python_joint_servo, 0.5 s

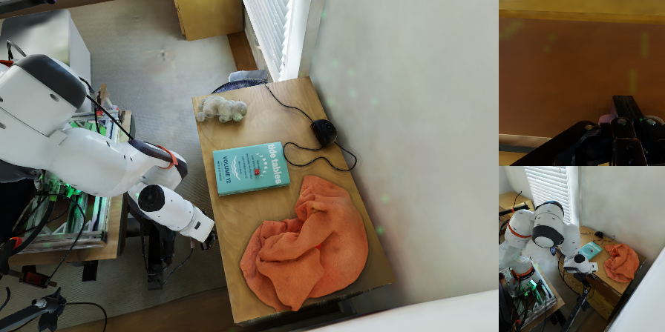R joints -56 39 20 -146 2 201 -52, 415 -243 -59, 33 -4 -94, -13 99 -9, 0. Camera 518 -530 967, 3 46 -89, 100 -7 -1
arm.servo_j([-0.970, 0.686, 0.347, -2.552, 0.029, 3.502, -0.911])
arm.gripper.move(0.000)

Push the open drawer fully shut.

arm.servo_j([-0.942, 0.708, 0.359, -2.492, 0.047, 3.483, -0.904])
